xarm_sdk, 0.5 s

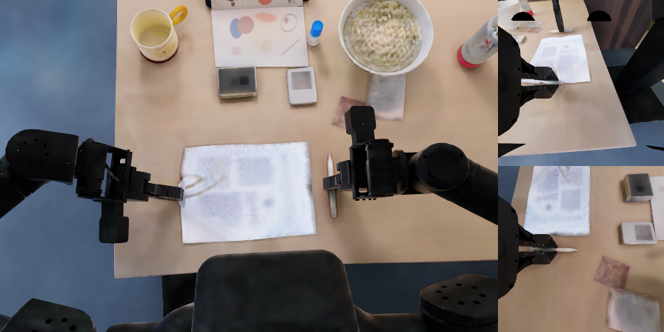R 258 -184 17, 0 18 -98, 0 -98 -18, 6. L 254 166 27, -5 -51 -86, 10 85 -51, 9. Camera 147 11 1017, 16 -1 -99, -5 -100 0
right.set_servo_cartesian([258.2, -184.0, 16.6, -169.8, -0.1, 0.0])
right.set_gripper_position(49)
left.set_servo_cartesian([254.4, 166.4, 27.1, -149.3, 0.3, 173.5])
left.set_gripper_position(70)

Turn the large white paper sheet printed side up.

right.set_servo_cartesian([256.9, -183.6, 15.2, -169.8, 0.0, 0.2])
right.set_gripper_position(250)
left.set_servo_cartesian([254.7, 166.2, 27.4, -149.3, 0.3, 173.1])
left.set_gripper_position(251)
